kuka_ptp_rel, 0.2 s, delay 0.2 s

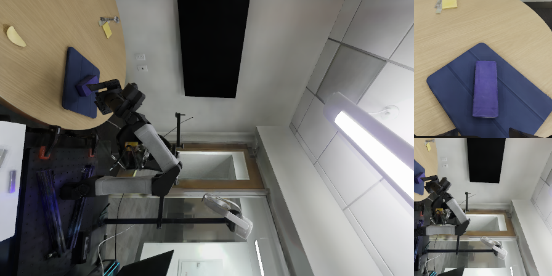R joints 6 91 55 -17 34 38, 373 -33 92, 55 -51 -66, -69 -73 -1, 70. Camera 151 629 532, 7 -100 3, 1 3 100

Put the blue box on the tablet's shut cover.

PTP_REL {A1 -0.05, A2 0.38, A3 0.14, A4 0.11, A5 0.02, A6 -0.22}
GRIP(70.4)
